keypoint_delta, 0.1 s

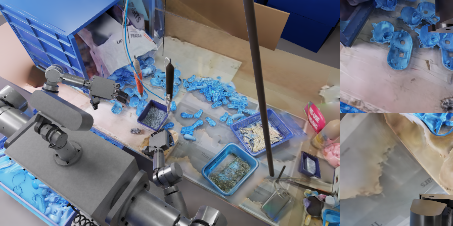R -43 1148 577, 30 95 -7, -37 5 -93, 80, tips -59 -48 147, -82 -138 145, -58 -158 143, -6 -90 64. L -329 976 759, -35 93 11, 86 27 43, 122, tips -61 49 146, -90 185 128, -70 213 122, -11 105 32. Camera 1211, -1 82 58, 100 1 0

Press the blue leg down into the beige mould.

R500500500502500504498500496t500500500m500500500r500500500 L500500500504501502496499498t500501500i500500500m500501500
